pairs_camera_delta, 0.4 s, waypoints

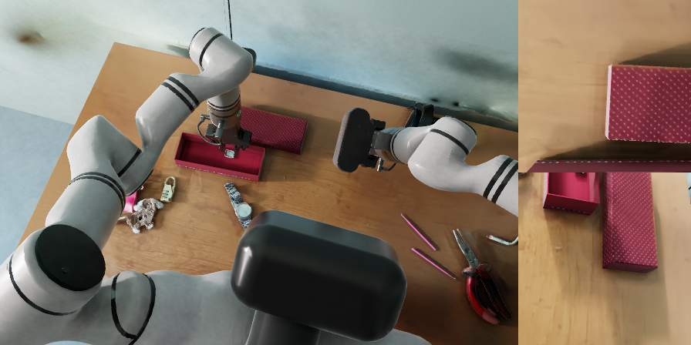R 199 -57 1002, -14 -8 99, 22 -98 -5, 23. L -59 -53 1051, 1 37 93, 98 19 -8, 26. Camera 1010, 0 -37 -93

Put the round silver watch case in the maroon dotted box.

R: position x=+0 y=+0 z=+0 grip=-1 | L: position x=+17 y=+44 z=-48 rotation rx=-1.7 ry=-0.3 rz=-1.9 grip=+8
